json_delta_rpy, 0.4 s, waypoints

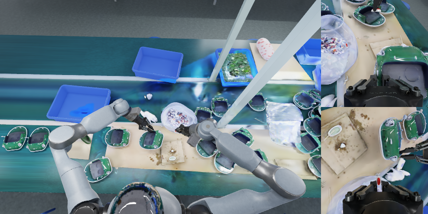R 454 -158 206, 31 43 -85, 41 75 52, 11. L 476 -4 126, -23 -64 -73, -97 24 9, 14. Camera 77 -50 1233, 47 0 -88, 2 -100 1

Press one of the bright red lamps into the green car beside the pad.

{"right": {"position": {"x": -16.4, "y": 8.9, "z": 17.6}, "rotation": {"roll": 3.9, "pitch": -2.1, "yaw": 5.0}, "grip": 0.00}, "left": {"position": {"x": 8.5, "y": -6.3, "z": 9.5}, "rotation": {"roll": -2.8, "pitch": 2.6, "yaw": 5.4}, "grip": 0.00}}
